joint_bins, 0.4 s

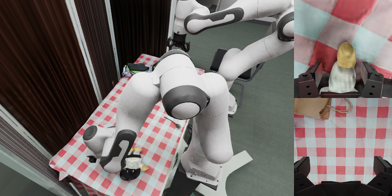R joints 0 -41 1 -153 0 113 45, 333 -249 308, 2 0 -100, -100 0 -2, 85. L joints 31 17 -2 -142 4 147 -42, 366 459 21, -19 -8 -98, 40 -92 0, 53. Camera 66 684 934, 31 -59 -75, -89 -46 0

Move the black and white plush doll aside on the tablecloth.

128 128 128 128 128 128 128 255 129 128 127 128 126 127 131 31
